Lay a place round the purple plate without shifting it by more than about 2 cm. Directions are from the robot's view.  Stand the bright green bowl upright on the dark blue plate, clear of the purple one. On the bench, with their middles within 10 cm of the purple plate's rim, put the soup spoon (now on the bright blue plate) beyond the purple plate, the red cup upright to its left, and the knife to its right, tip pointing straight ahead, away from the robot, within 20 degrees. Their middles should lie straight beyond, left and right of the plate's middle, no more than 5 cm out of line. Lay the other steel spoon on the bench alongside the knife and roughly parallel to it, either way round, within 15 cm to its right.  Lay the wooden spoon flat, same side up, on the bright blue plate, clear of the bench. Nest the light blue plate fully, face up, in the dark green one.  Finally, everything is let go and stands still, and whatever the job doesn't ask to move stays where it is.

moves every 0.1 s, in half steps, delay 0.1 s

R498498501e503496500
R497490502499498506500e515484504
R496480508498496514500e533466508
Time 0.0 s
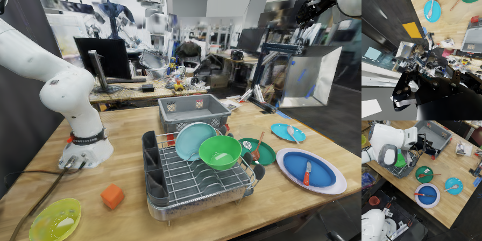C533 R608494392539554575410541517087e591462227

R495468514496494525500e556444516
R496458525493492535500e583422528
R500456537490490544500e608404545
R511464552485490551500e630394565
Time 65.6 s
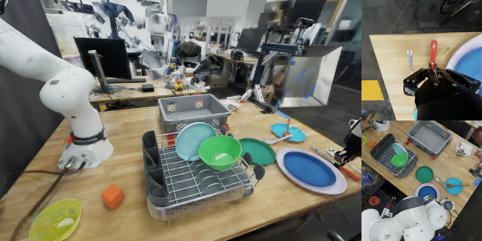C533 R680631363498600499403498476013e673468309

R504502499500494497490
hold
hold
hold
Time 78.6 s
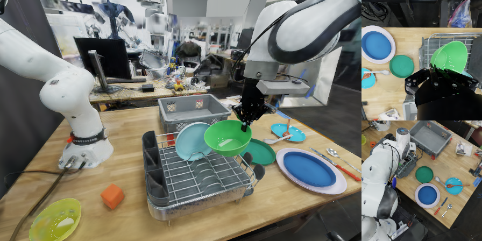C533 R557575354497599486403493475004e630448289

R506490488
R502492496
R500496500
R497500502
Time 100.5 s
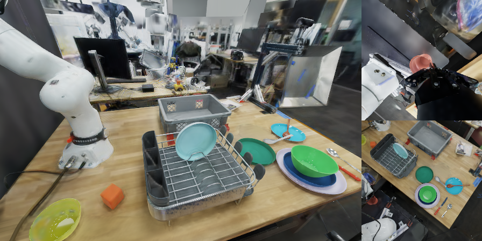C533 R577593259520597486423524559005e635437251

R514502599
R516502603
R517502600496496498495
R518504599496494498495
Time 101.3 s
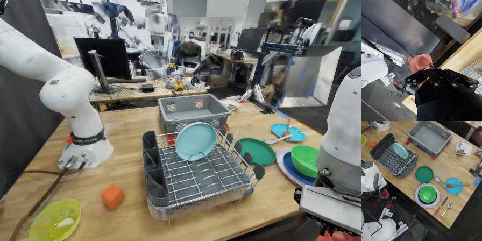C533 R580593287520597487424524560005e632438259

R517510597494494499495
R518512599494494499495
R518514599496494498495
R520514597496494498495
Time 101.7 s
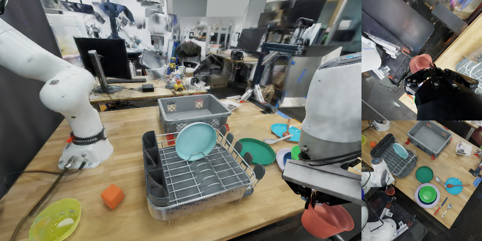C533 R583594301520597486424524560005e629439264

R520516597496494498495
R520518597496494498495
R520520597496494498495
R520522597496492498495
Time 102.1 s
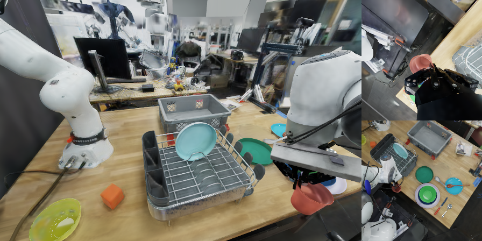C533 R585596315520597486424524560005e625442270

R521524599496492498495
R520526597496492498495
R521530596496494498495
R521534596496494498495
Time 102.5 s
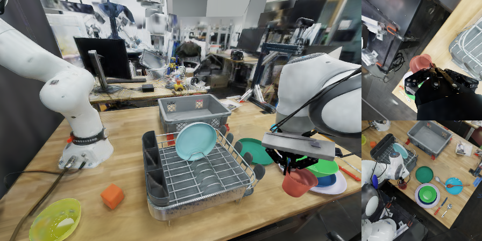C533 R588599329521597486424525560005e620446277

R517534584496494498495
R514544569496494498495
R508550551496494498495
R504554539496494501495
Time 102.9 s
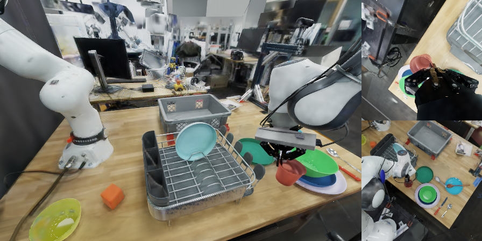C533 R590604341522596486424526559005e616451284

R502540526497496502495
R497538520
R494532512499496506495
R492530509499496506495
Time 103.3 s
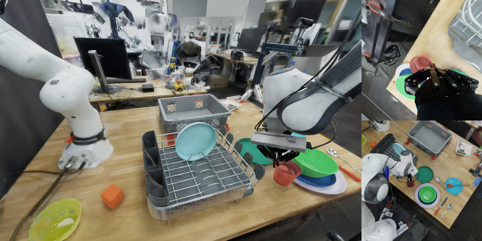C533 R592610344525596485424529558005e612455289

R492528506499496506495
R492526506499496506495
R490526507500496507495
R489524506500498507495
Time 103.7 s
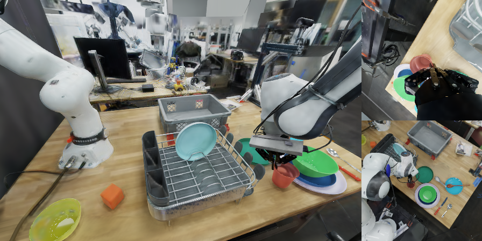C533 R592614345525596485424529558005e610458291

R491524504499498508495
R491518504499498508495
R492512506499496508495
R492506506500496507495
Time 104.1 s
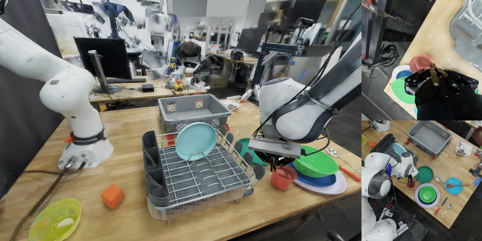C533 R592616345525596485424529558005e609459292

R492504506500496507495
R491502504500498507495
R492502503499498506495
R494502502
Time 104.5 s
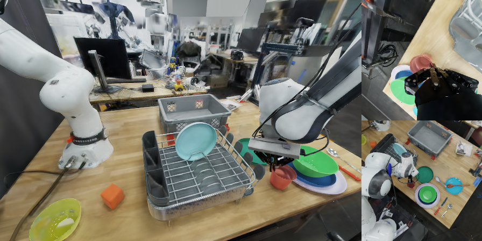C533 R591617345524596485423528558005e608460292

hold
hold
hold
hold
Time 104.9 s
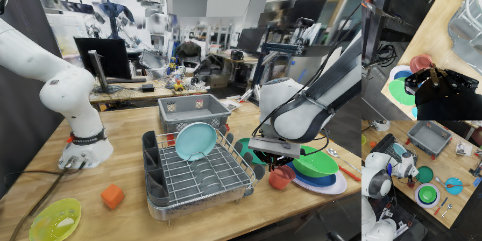C533 R591617345523596485422527557005e608460293

hold
R500500500500500500521
R500500500500500500521
R500500500500500500520
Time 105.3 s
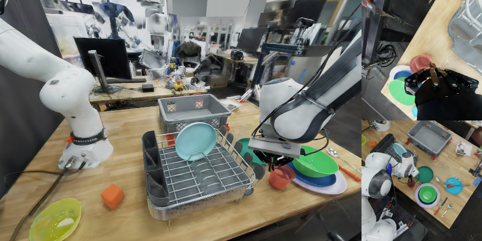C533 R591617345522596485422527557009e608460293

R500500500500500500512
hold
hold
hold
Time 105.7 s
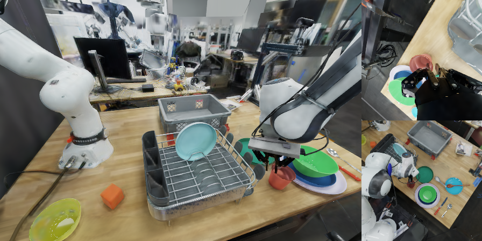C533 R591617345522596485422527557026e608460293

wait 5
R488456507502496499500
R475412513503492498500
R462386513506478491500
R456370508508466484500
R458382501512458479505
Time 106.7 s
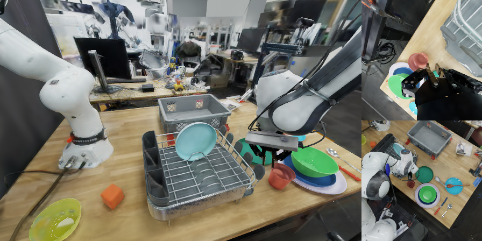C533 R586609348523596488419526552026e610457290

R463402497514456475505
R470420497515458474506
R474428499517458473500
R475430503520458473500
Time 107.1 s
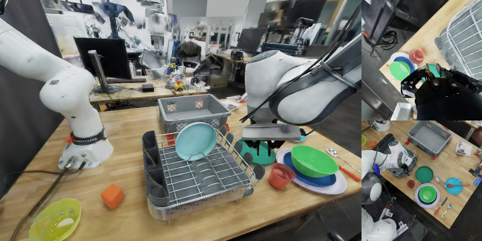C533 R577597348533594500411531533032e610452282

R475428506520458473500
R473428507521458475505
R472426509519456476505
R470428510519456476505
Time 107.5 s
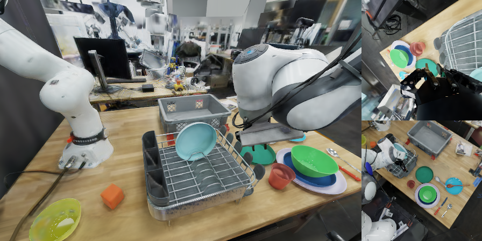C533 R571589349541590516409539513036e609451277

R470432510519456476500
R469436508519454476500
R469440508519454476500
R466444508519452476500
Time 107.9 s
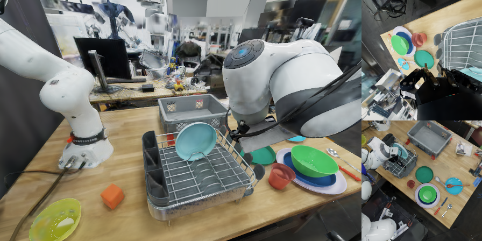C533 R564582350543584533412547495038e608450273

R466446508519452476500
R464448509519452476500
R463450507519452476500
R462454509518452477505
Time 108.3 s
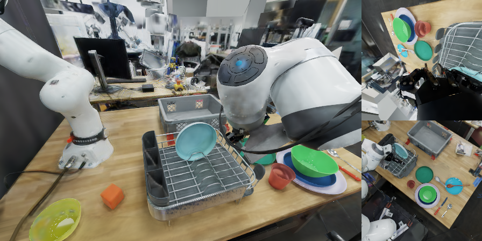C533 R558579350542577548419556481038e607449270

R460456507518450477505
R462460506518450477505
R461464504519450476500
R461470501518450477500
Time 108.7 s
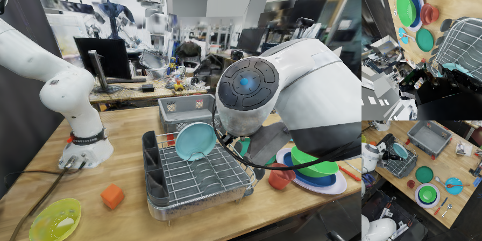C533 R550574352534568565434566465044e606449268

R463474500518450477500
R460478500518450477500
R458482501516450478500
R454486499516450478500
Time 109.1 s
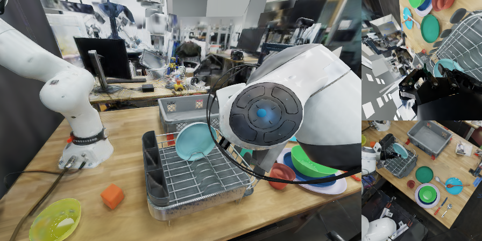C533 R543571353524559577451576457044e605449266

R454490499515448479500
R452492498515448479500
R452494498515448479500
R452496498515448479500
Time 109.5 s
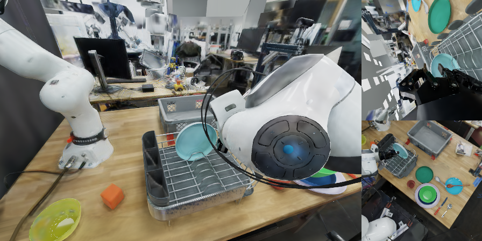C533 R537570353512552585469583454044e604450266

R452496498515448479500
R456498498513452480500
R462498499513456483500
R468498497509462486500
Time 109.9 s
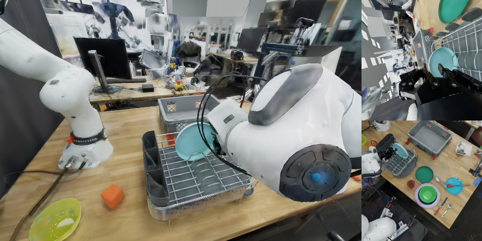C533 R529570354495545589489588454044e603451266

R479496495506474491500
R484496495504478492500
R482496493507478492500
R479496495507476492500
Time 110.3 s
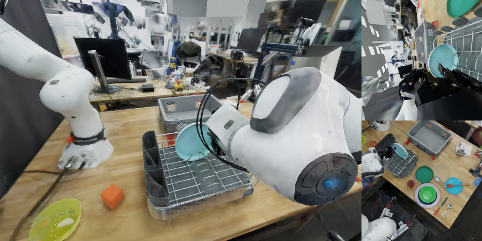C533 R525570354485543589500590457044e602451266

R479498495506474491500
R481498494504476492500
R486498495504482495500
R492496496503488498500
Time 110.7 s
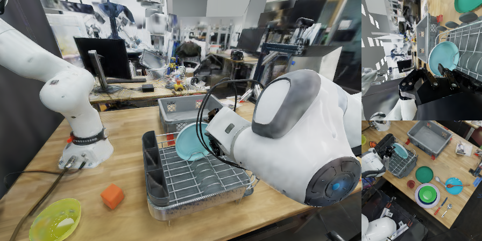C533 R522571354478541589509591460044e602452266

R494496495502492499500
R496496495500494500500
R496496495500494500500
R496494495500494500500
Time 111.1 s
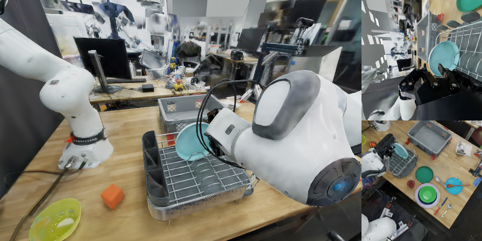C533 R522571354476540588511592461044e601452266

R496494495
R499496496
R500496497
R502496496
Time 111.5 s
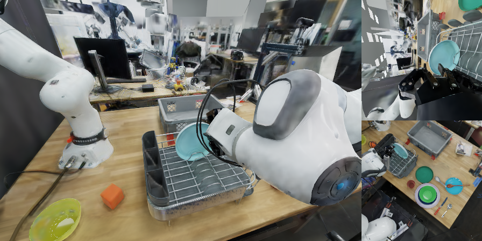C533 R521571354475540588513592462044e601452266

R503496498
R503496498
R503496498
R503496498
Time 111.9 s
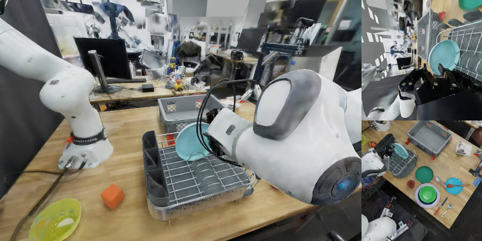C533 R521571354474540588512592462044e601452266

R503498498
hold
hold
hold
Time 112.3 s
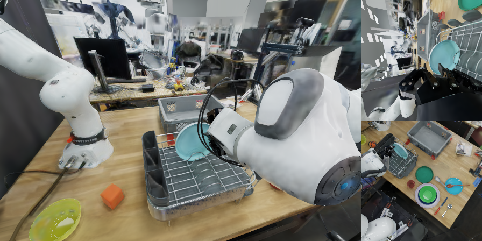C533 R522570353474540588511592461044e602451266

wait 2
R491514524500498500496
R483526545
R483528547500498500500
R477536557
